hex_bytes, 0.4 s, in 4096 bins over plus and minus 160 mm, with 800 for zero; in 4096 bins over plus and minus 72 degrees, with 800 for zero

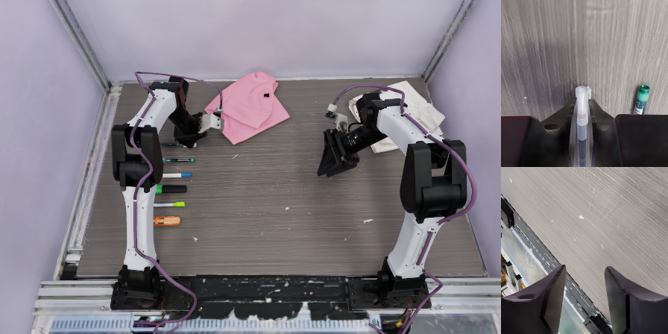R 178 855 469, -71 70 -7, 66 70 28, 41. L -222 947 630, 32 95 0, 0 0 -100, 12. Camera 966, -3 87 49, 100 3 0

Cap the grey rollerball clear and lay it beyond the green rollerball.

80080080080080080087C8007FE7F580E802813999
